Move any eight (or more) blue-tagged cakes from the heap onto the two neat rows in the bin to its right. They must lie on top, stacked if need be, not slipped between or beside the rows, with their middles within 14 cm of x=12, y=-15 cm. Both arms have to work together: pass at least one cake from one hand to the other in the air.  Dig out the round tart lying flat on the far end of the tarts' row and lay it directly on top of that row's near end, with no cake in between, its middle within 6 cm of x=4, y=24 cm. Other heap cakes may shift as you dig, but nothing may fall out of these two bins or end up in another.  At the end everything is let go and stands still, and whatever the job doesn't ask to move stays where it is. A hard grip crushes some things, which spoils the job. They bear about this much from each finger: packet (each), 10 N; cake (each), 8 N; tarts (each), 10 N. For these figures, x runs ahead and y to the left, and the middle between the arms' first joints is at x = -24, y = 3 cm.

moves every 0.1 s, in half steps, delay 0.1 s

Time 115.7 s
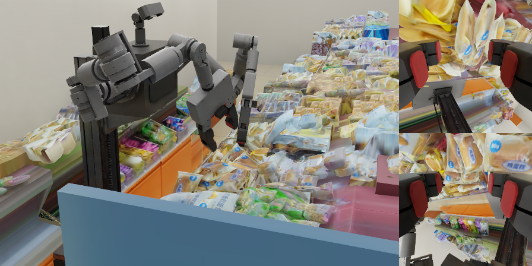C520 R521655674521581555433553448106e449574565 L546682727485586452490450414106e548639821

hold
hold
hold
hold
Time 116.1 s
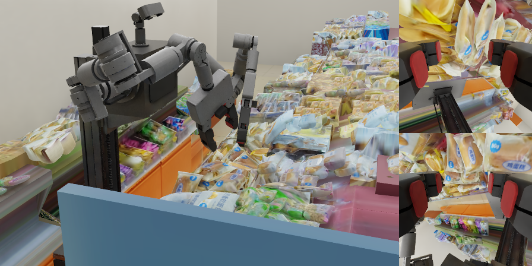C520 R521655674521581555433553448105e449574565 L546682727485586452490450414106e548639821

hold
hold
hold
hold
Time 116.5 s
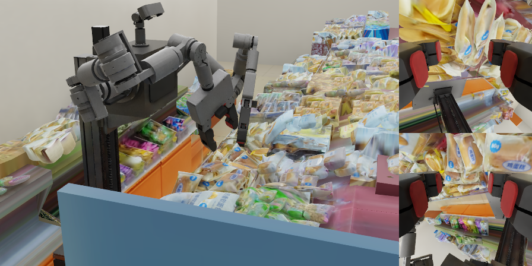C520 R521655674521581555433553448103e449574565 L546682727485586452490450414106e548639821

hold
hold
hold
hold
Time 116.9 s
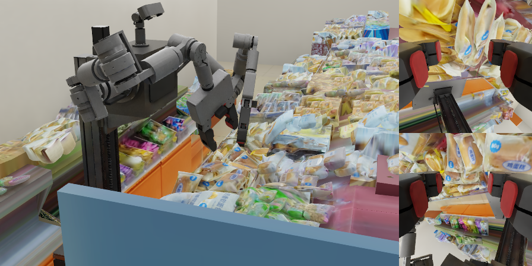C520 R521655674521581555433553448103e449574565 L546682727485586452490450414106e548639821

hold
hold
hold
hold
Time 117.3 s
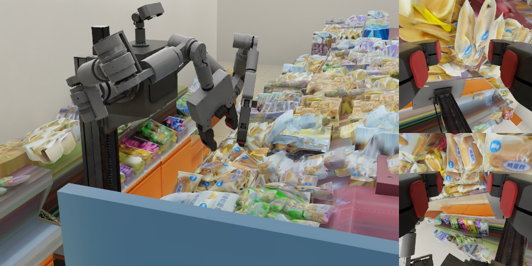C520 R521655674521581555433553448105e449574565 L546682727485586452490450414106e548639821

hold
hold
hold
hold
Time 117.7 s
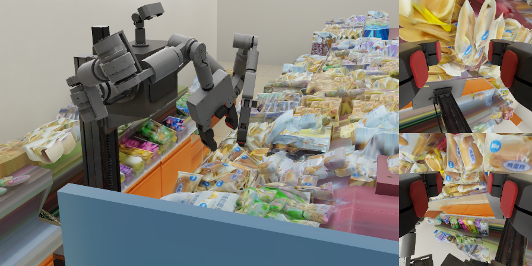C520 R521655674521581555433553448106e449574565 L546682727485586452490450414106e548639821

hold
hold
hold
hold
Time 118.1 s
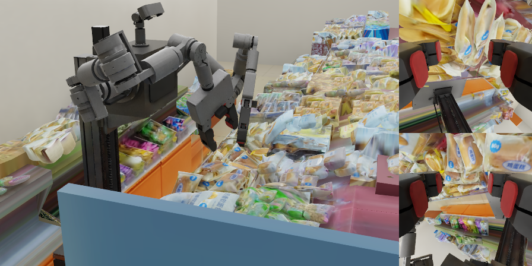C520 R521655674521581555433553448106e449574565 L546682727485586452490450414106e548639821

hold
hold
hold
hold
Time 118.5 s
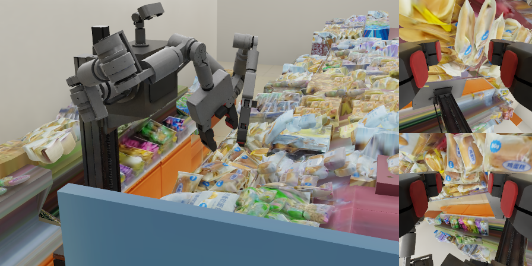C520 R521655674521581555433553448106e449574565 L546682727485586452490450414106e548639821

hold
hold
hold
hold
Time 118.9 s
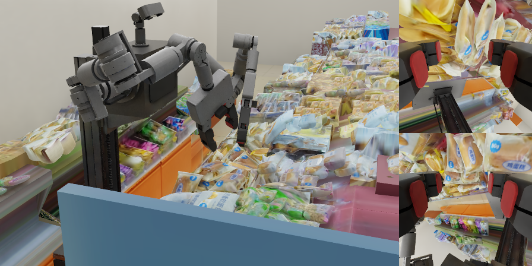C520 R521655674521581555433553448106e449574565 L546682727485586452490450414106e548639821

hold
hold
hold
hold
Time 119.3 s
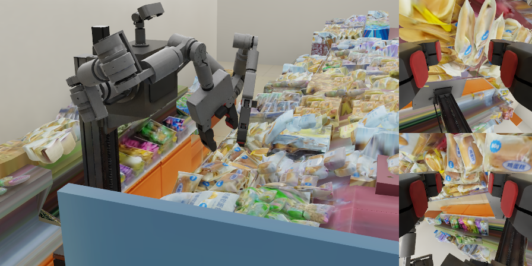C520 R521655674521581555433553448105e449574565 L546682727485586452490450414106e548639821

hold
hold
hold
hold
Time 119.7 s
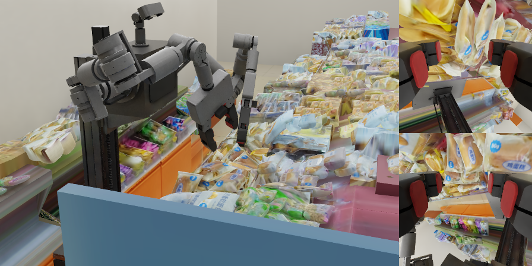C520 R521655674521581555433553448103e449574565 L546682727485586452490450414106e548639821

hold
hold
hold
hold
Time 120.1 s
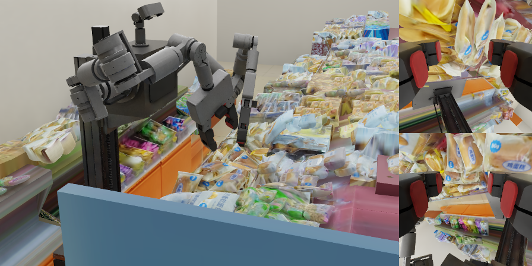C520 R521655674521581555433553448104e449574565 L546682727485586452490450414106e548639821

hold
hold
hold
hold
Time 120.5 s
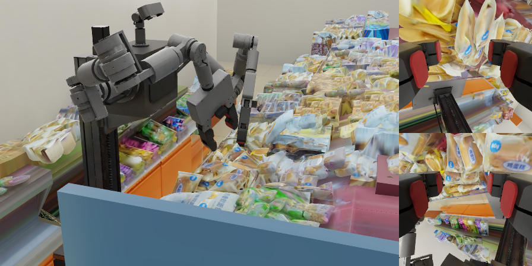C520 R521655674521581555433553448105e449574565 L546682727485586452490450414106e548639821

hold
hold
hold
hold
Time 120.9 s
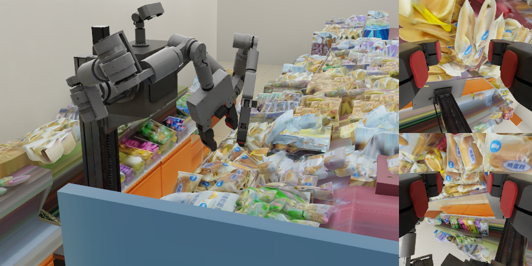C520 R521655674521581555433553448106e449574565 L546682727485586452490450414106e548639821

hold
hold
hold
hold
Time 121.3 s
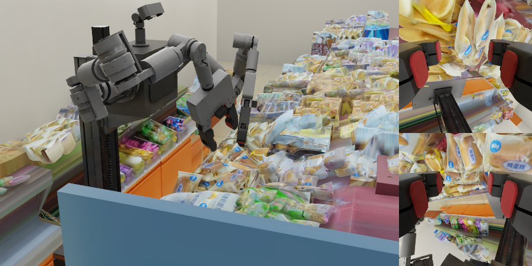C520 R521655674521581555433553448106e449574565 L546682727485586452490450414106e548639821

hold
hold
hold
hold
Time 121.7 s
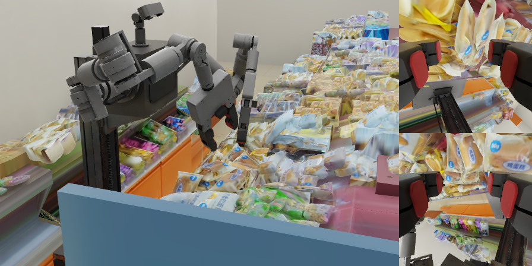C520 R521655674521581555433553448106e449574565 L546682727485586452490450414106e548639821

hold
hold
hold
hold
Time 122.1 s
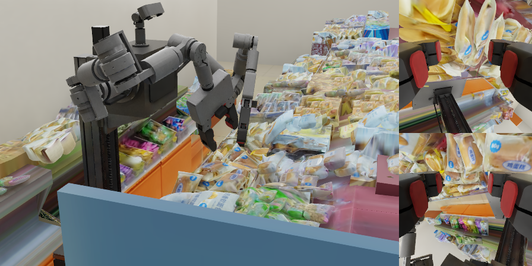C520 R521655674521581555433553448106e449574565 L546682727485586452490450414106e548639821

hold
hold
hold
hold
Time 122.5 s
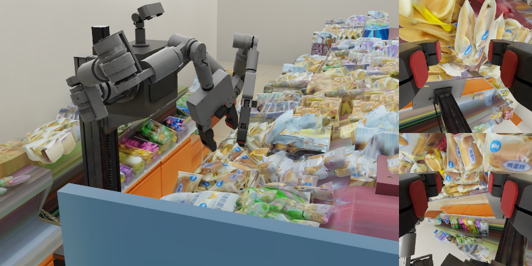C520 R521655674521581555433553448106e449574565 L546682727485586452490450414106e548639821

hold
hold
hold
hold
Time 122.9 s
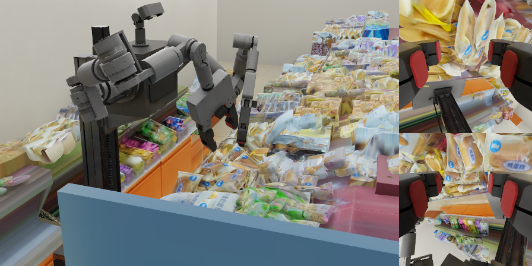C520 R521655674521581555433553448105e449574565 L546682727485586452490450414106e548639821

hold
hold
hold
hold
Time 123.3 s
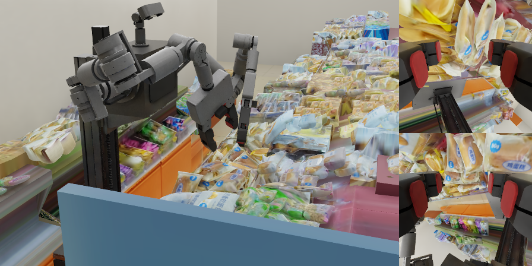C520 R521655674521581555433553448105e449574565 L546682727485586452490450414106e548639821

hold
hold
hold
hold
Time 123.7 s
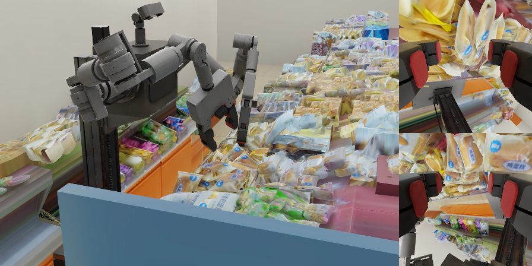C520 R521655674521581555433553448105e449574565 L546682727485586452490450414106e548639821

hold
hold
hold
hold
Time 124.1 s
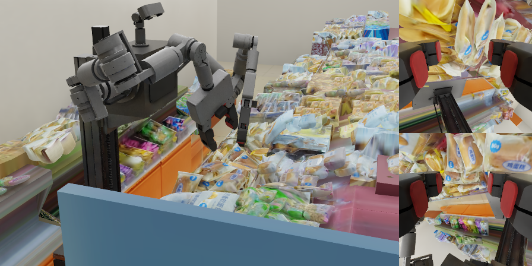C520 R521655674521581555433553448104e449574565 L546682727485586452490450414106e548639821

hold
hold
hold
hold
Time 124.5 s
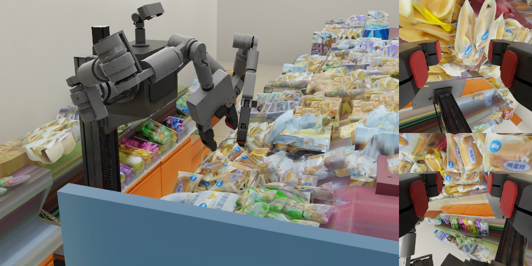C520 R521655674521581555433553448104e449574565 L546682727485586452490450414106e548639821

hold
hold
hold
hold
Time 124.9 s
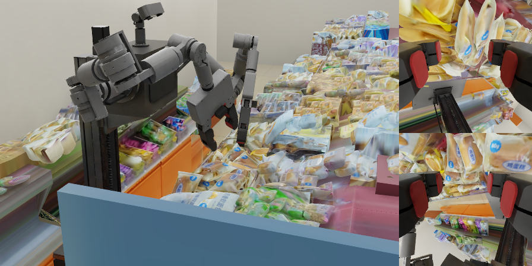C520 R521655674521581555433553448106e449574565 L546682727485586452490450414106e548639821

hold
hold
hold
hold
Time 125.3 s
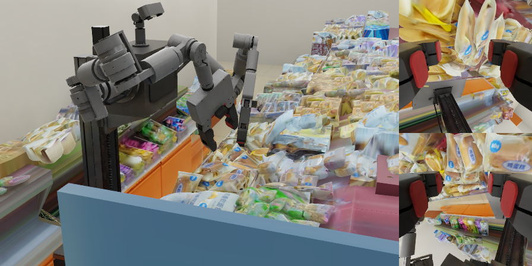C520 R521655674521581555433553448106e449574565 L546682727485586452490450414106e548639821

hold
hold
hold
hold
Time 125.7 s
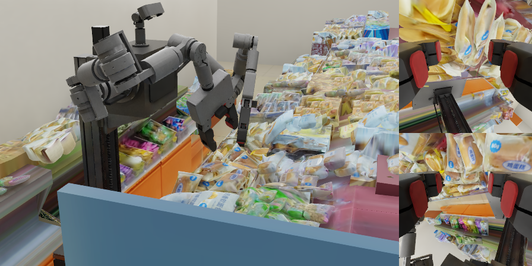C520 R521655674521581555433553448106e449574565 L546682727485586452490450414106e548639821

hold
hold
hold
hold
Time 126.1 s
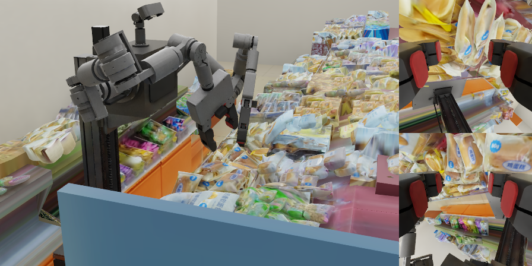C520 R521655674521581555433553448106e449574565 L546682727485586452490450414106e548639821

hold
hold
hold
hold
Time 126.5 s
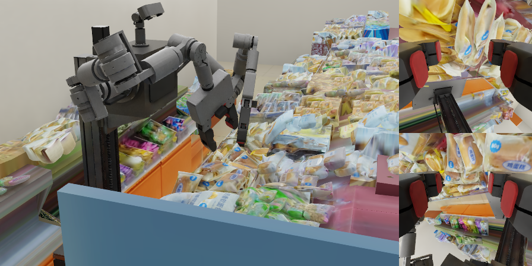C520 R521655674521581555433553448105e449574565 L546682727485586452490450414106e548639821

hold
hold
hold
hold
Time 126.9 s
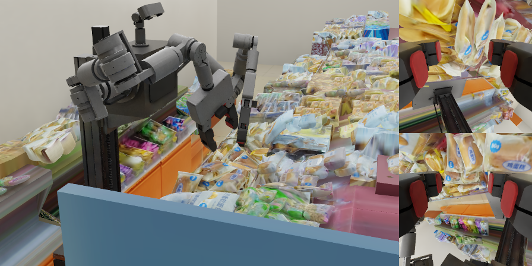C520 R521655674521581555433553448104e449574565 L546682727485586452490450414106e548639821

hold
hold
hold
hold
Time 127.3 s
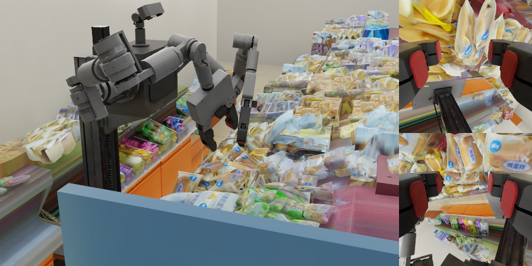C520 R521655674521581555433553448104e449574565 L546682727485586452490450414106e548639821

hold
hold
hold
hold
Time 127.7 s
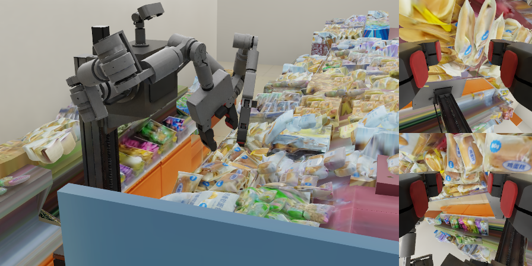C520 R521655674521581555433553448104e449574565 L546682727485586452490450414106e548639821

hold
hold
hold
hold
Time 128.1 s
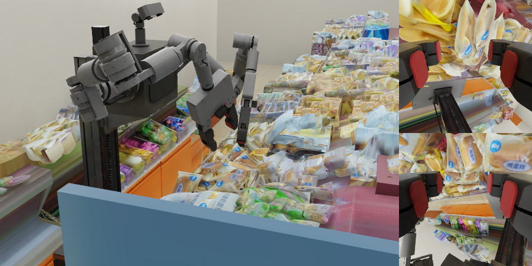C520 R521655674521581555433553448106e449574565 L546682727485586452490450414106e548639821

hold
hold
hold
hold
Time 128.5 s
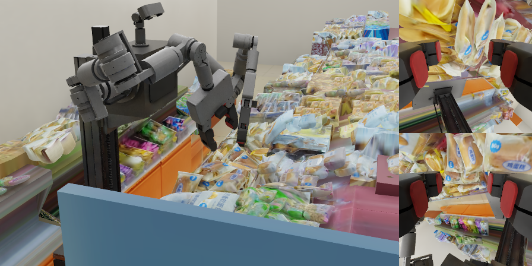C520 R521655674521581555433553448105e449574565 L546682727485586452490450414106e548639821

hold
hold
hold
hold
